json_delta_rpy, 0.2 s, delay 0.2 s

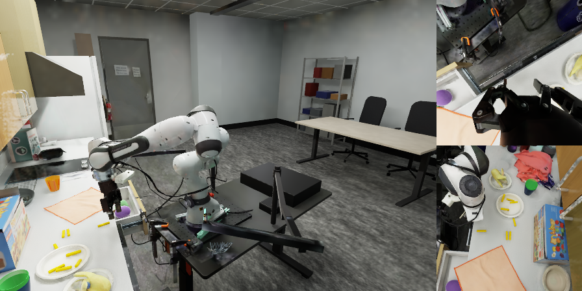R 418 -53 90, -3 24 -97, 65 74 16, 74. Camera 701 971 716, -63 -72 -30, -75 66 0

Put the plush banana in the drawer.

{"arm": {"position": {"x": 11.7, "y": 25.1, "z": 1.4}, "rotation": {"roll": -1.1, "pitch": -1.5, "yaw": -2.2}}}
